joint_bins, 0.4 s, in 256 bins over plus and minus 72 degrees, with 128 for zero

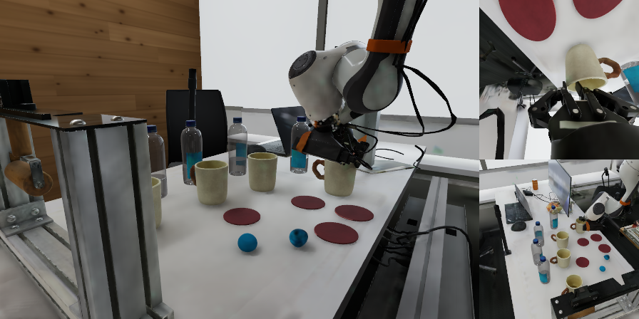R joints -8 18 -25 -136 -72 144 141, 373 -370 103, -18 -65 -74, 95 -30 3, 29. Camera 169 416 303, 59 -77 -25, -79 -61 0

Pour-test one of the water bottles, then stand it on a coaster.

128 112 132 128 144 118 80 252
